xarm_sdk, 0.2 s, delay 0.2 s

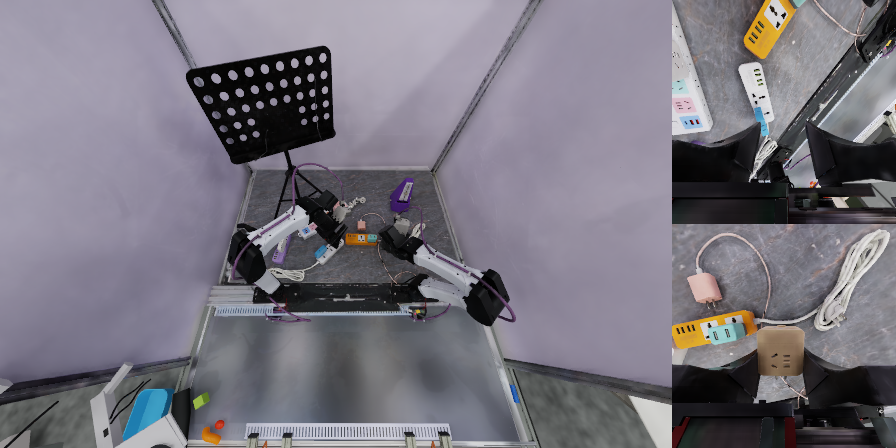R 210 -215 83, 63 -15 -76, -25 -97 0, 57. L 197 55 163, -3 -45 -89, -75 -58 32, 68. Camera -151 35 941, 48 0 -88, 0 -100 -1
right.set_servo_cartesian([210.0, -215.5, 82.5, -179.6, -40.2, -14.4])
right.set_gripper_position(548)
left.set_servo_cartesian([197.0, 54.9, 162.7, 160.2, -18.7, -45.7])
left.set_gripper_position(649)

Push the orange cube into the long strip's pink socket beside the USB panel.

right.set_servo_cartesian([210.6, -192.4, 138.0, -178.3, -49.5, -8.6])
right.set_gripper_position(417)
left.set_servo_cartesian([196.3, 35.5, 183.6, 148.7, -17.2, -46.1])
left.set_gripper_position(736)
